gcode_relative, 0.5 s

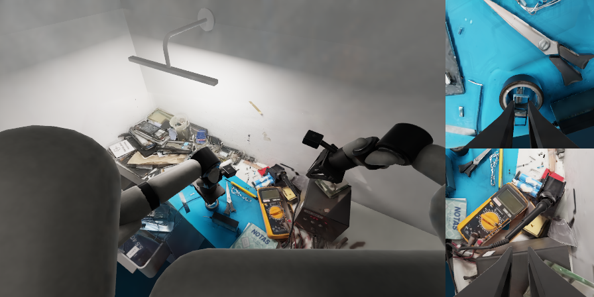R 433 -204 202, 26 39 -88, 82 -57 -1, 16. L 436 103 43, 7 -8 -99, -76 -64 0, 14. Base. Camera 65 61 680, 70 0 -71, 1 -100 0

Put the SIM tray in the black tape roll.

T1 G91 G1 X0.0 Y0.0 Z0.0 A0.0 B0.0 C0.0 S16.7
T2 G91 G1 X2.8 Y-1.3 Z-3.9 A-0.3 B-0.2 C0.1 S11.7
